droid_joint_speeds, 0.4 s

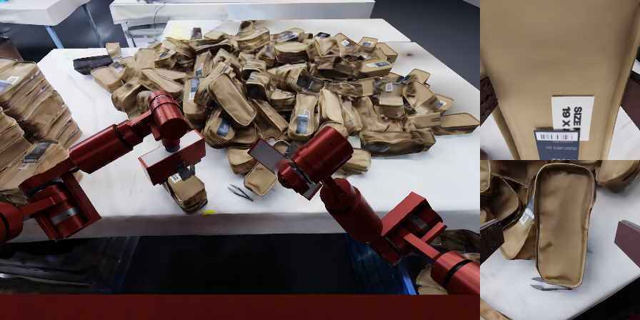R joints 150 -103 -133 -92 -4 115 80, 522 -106 170, 71 -9 -70, -48 -79 -38, 93. L joints -140 -96 150 -77 -38 108 76, 512 177 76, 3 5 -100, -66 75 2, 74. Torso joints 588. Base. Head 0 49. Camera 110 2 653, 66 0 -76, 0 -100 0

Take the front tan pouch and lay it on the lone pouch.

[-0.07, 0.06, 0.04, 0.06, 0.05, -0.18, 0.04, 0.00, 0.00, 0.00, 0.00, 0.00, 0.00, 0.00, 0.00, 0.00, 0.000, 0.000, 0.000, 0.000, 0.00, 0.00]
